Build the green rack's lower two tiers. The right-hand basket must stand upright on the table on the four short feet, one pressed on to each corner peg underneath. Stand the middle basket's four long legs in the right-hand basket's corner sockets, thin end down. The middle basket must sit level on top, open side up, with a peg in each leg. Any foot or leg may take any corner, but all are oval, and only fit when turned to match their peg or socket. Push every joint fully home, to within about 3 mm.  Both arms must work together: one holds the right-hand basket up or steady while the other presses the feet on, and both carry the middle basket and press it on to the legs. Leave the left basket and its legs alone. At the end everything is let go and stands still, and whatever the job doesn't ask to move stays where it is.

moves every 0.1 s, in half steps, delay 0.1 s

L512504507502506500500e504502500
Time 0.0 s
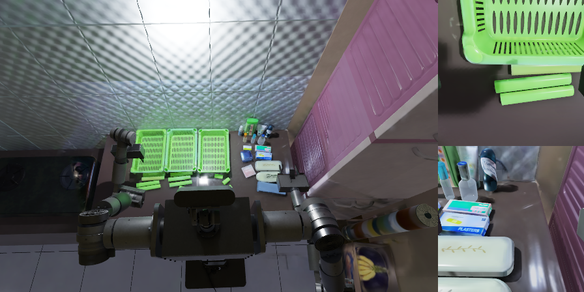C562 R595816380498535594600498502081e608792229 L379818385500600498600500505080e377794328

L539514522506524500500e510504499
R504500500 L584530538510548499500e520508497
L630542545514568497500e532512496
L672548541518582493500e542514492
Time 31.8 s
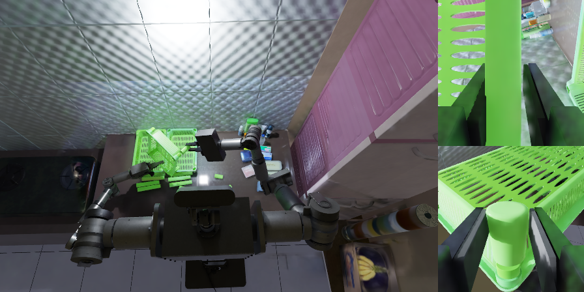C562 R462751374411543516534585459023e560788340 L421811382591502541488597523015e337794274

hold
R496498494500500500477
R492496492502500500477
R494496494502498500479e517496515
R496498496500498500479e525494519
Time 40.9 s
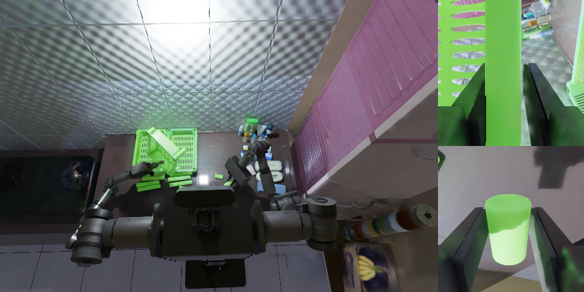C562 R514833359467591475558499419024e572804319 L421811382591502540488597523015e337794274

hold
L492500506511500511490e494496504
L463504522538500540490e480482509
L426506544567500569490e463468514
L393498563584502588490e453458518
L376486570583504594490e451454518
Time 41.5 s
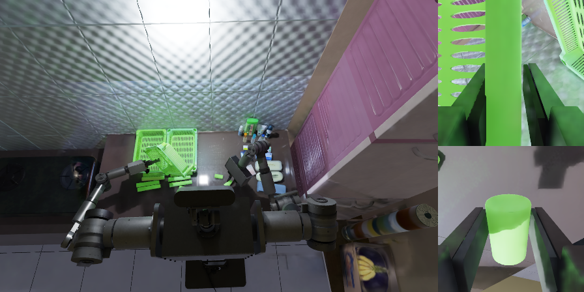C562 R514833359467591475558499419024e572804319 L411813388588521544456571555015e332790276

L385476566570504582490e459458514
L422478544543504552490e473472511
L469486516515502519490e490488505
L494496504
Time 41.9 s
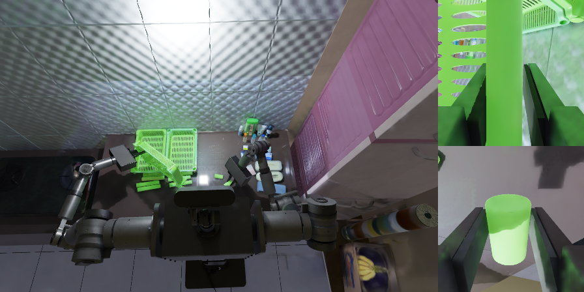C562 R514833359467591475558499419024e572804319 L391810399573540555436513576015e325783278

hold
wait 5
R471480519508498506500e493492516
R399426561527490521500e477472553
R319356589546480538500e457444594
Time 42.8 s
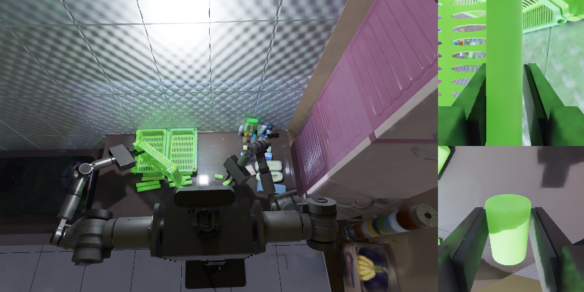C562 R508829362462590479559506420024e571802322 L391810399573541555436512576015e325782278

R276302579556474547500e446418615
R280284539552470547500e444406613
R320306501542472538500e451408594
R390376489527482521500e469434559
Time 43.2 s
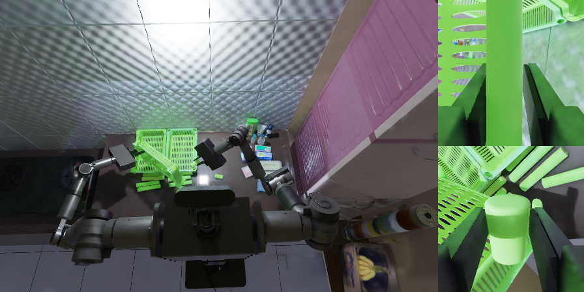C562 R464790374435576500562553442024e562788341 L391810399573541555436512576015e325782278

R458452494510492506500e487472523
R492490500
hold
hold
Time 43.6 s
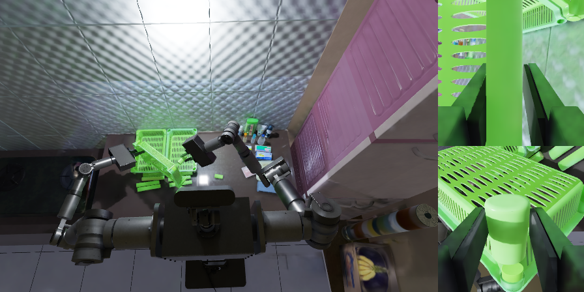C562 R454779373430572502561561450024e557781348 L391810399573541555436512576015e325782278

hold
R494502492e496502496
R483502473e487504489
R480500469e485504489
R487500481e490502494
R496500496
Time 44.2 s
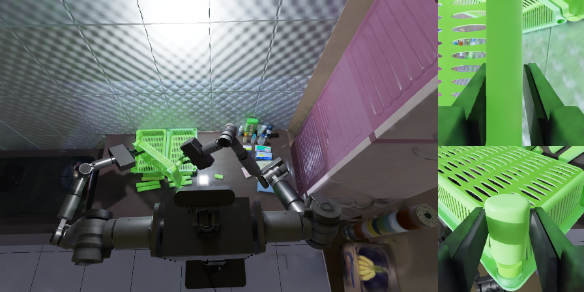C562 R451780369431572502562561450024e556781347 L391810399573541555436512576015e325782278

hold
hold
hold
R496500496500500500477
R492498492500500500477
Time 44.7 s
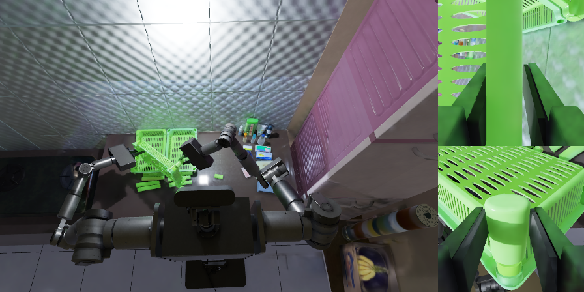C562 R451780369431572502562561450023e555781346 L391810399573541555436512576015e325782278

R494498492500500500478
R496500494500500500478
R494500494500500500478
R494500492e508496508
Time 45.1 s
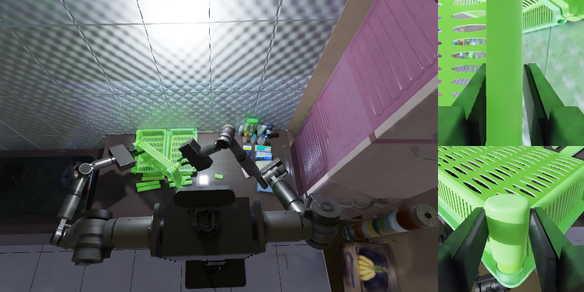C562 R450779367431572502562561450023e555781346 L391810399573541555436512576015e325782278

R496500494e511494513
R498500498
R496500496
R496500494
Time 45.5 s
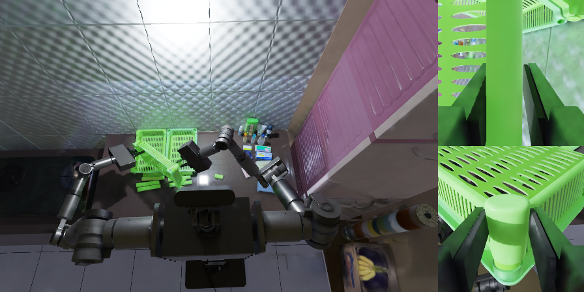C562 R449780365431572501562560449023e555781347 L391810399573541555436512576015e325782278

R496500494
R496500496
R496500496
R496500496
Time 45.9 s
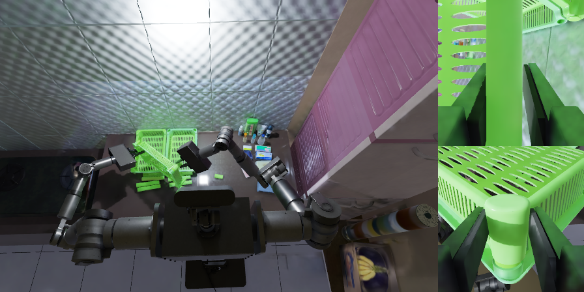C562 R448780365431572502562560449023e555781347 L391810399573541555436512576015e325782278

R496498496e506496508
R496498496e506494508
R498500498
R498500496
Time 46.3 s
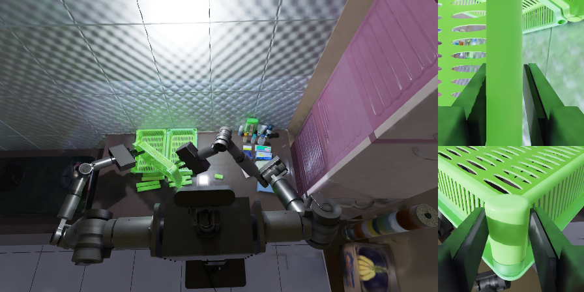C562 R447779363431572501562560449023e555780347 L391810399573541555436512576015e325782278

R496500496
R496500496
R496502496
R496500496
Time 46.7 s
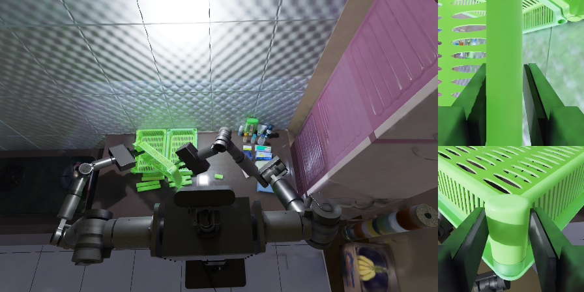C562 R447780363431572502562560449023e555780347 L391810399573541555436512576015e325782278

hold
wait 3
R500500500500500500518
R500500500500500500518
R500500500500500500510
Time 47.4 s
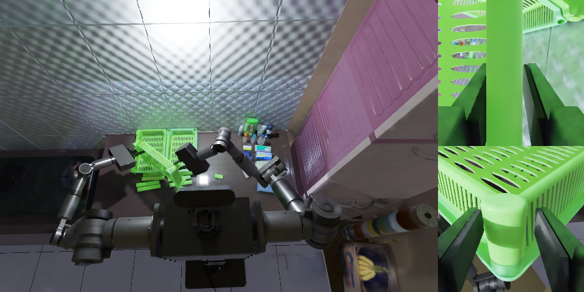C562 R447780362431572502562560449035e554780347 L391810399573541555436512576015e325782278

hold
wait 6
R523486511e513496511
R565460531e535486528
R572454538e538484532
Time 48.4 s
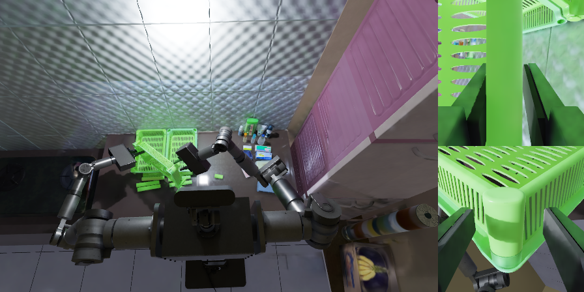C562 R450777363431572501562560450040e555779348 L391810399573541555436512576015e325782278

R537474524e521490517
R510494508
hold
hold
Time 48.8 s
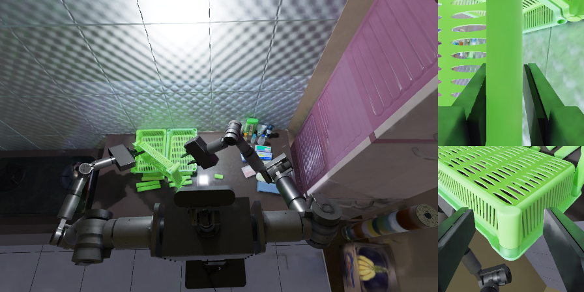C562 R457773367430572502561561449040e560778351 L391810399573541555436512576015e325782278

hold
R506510508496506500500e502508494
R522542531484522499500e509532472
R547586552470544497500e517562443
R577632560458562492500e524582417
R606670551451570488500e529590395
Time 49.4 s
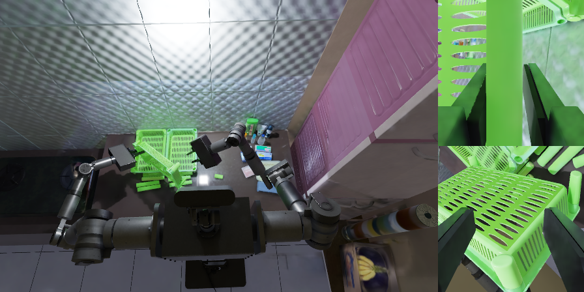C562 R464784376433574508548551428040e562786343 L391810399573541555436512576015e325782278

R631698531447574483500e532588379
R644706499447572479500e532576373
R642694469451564478500e530560381
R618654454461550480500e525542403
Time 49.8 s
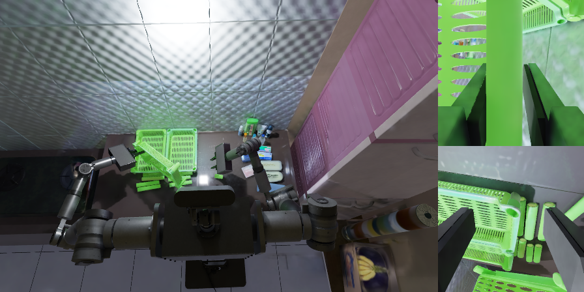C562 R492824382449586511503514401040e568802321 L391810399573541555436512576015e325782278

R576594464477528487500e515522439
R529536481490510496500e505508476
R506510494
hold
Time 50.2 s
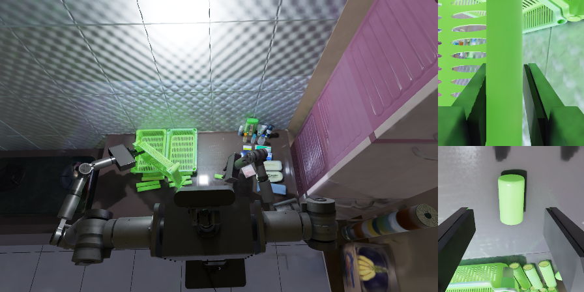C562 R505841376458591506485500401040e571807309 L391810399573541555436512576015e325782278

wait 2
R494510500
R486520499
R484522499
R484524497
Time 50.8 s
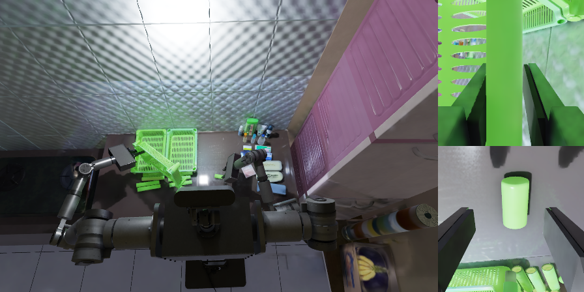C562 R504843377458591507484500401040e571807309 L391810399573541555436512576015e325782278

R484524497
R490516498
R496516500e510500504
R496524500e512502505
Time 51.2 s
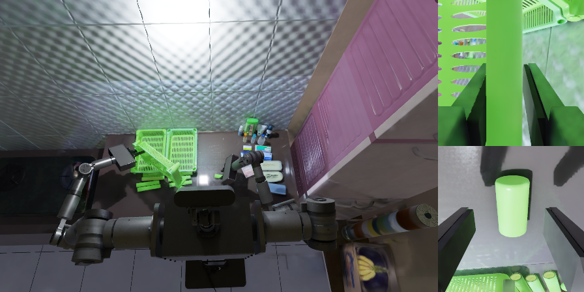C562 R501847376458591506485500401040e570807308 L391810399573541555436512576015e325782278

R500522500
R502518500
R500520500
R500518498
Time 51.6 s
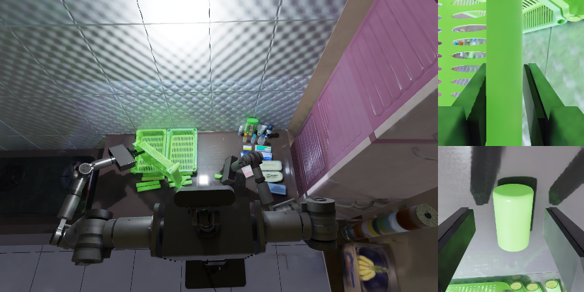C562 R501851377458591507485500401040e571808308 L391810399573541555436512576015e325782278

R500514498
R500508500
R500504498
R502502498500498498481
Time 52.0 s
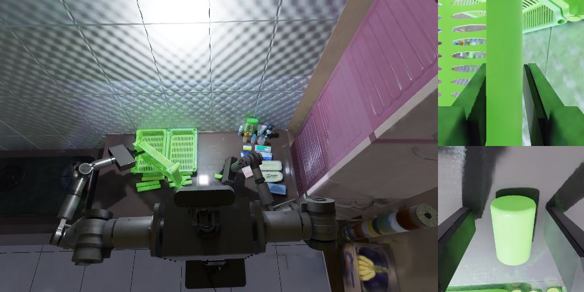C562 R501854377458591507485500401040e572808307 L391810399573541555436512576015e325782278

R500502500500498498481
R500500500500500500493
hold
hold
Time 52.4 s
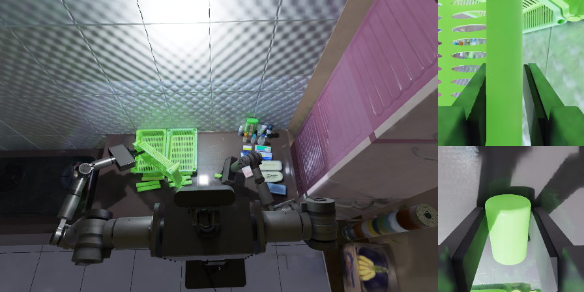C562 R500854377458591507485500401024e572808307 L391810399573541555436512576015e325782278

hold
R500490500
R500476500
R498450502
R498428502
R498414506e496488540
